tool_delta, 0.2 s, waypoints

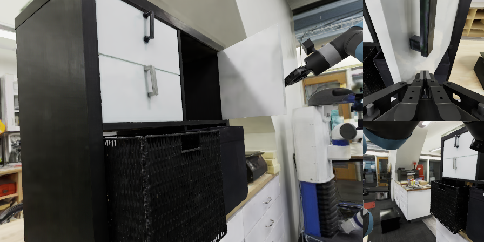R 389 -134 822, -76 45 47, 53 1 85, 1. Camera 370, 0 -4 100, 100 7 0

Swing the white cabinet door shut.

R514458527499500500499
